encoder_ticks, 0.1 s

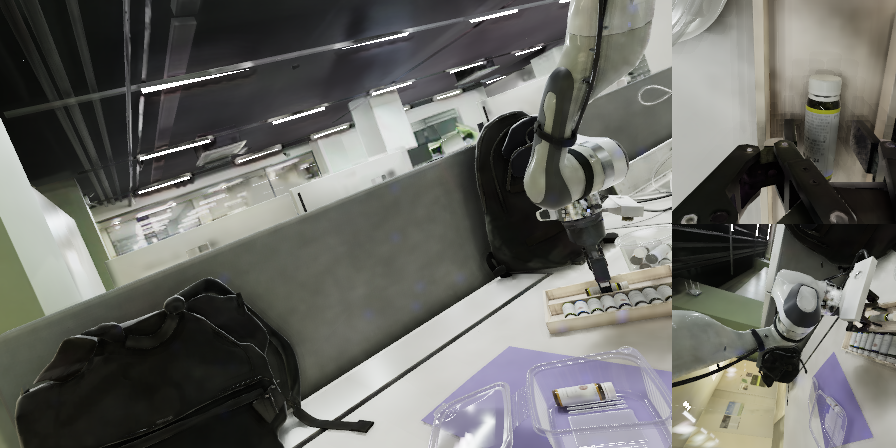R joints -20 46 -2 -102 5 148 -61, 598 -247 22, 0 0 -100, -57 82 0, 40. Camera 59 589 418, 88 -46 -7, -46 -81 -36
1819,2576,2026,890,2108,3731,1352,40

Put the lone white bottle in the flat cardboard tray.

1822,2565,2022,886,2105,3721,1353,40
